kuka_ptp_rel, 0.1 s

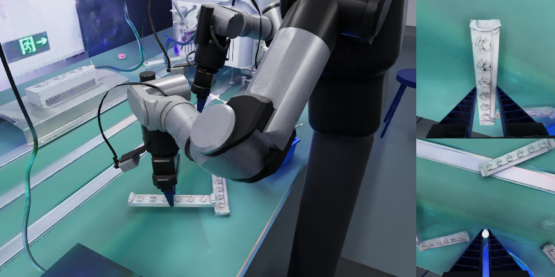R joints -59 -23 50 -101 -46 95 -33, 359 15 131, 23 16 -96, 28 -96 -10, 10. L joints -16 49 -20 -109 49 94 30, 279 293 40, 0 0 -100, 47 -88 -1, 38. Camera -112 823 614, 41 -75 -52, -88 -48 0

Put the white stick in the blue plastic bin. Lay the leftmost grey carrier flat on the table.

R: PTP_REL {A1 1.10, A2 -0.18, A3 0.01, A4 -2.31, A5 -0.23, A6 2.17, A7 4.87}
R: GRIP(0.0)
L: PTP_REL {A1 -0.44, A2 0.30, A3 -0.85, A4 -0.14, A5 0.41, A6 -0.26, A7 -5.01}
L: GRIP(0.0)
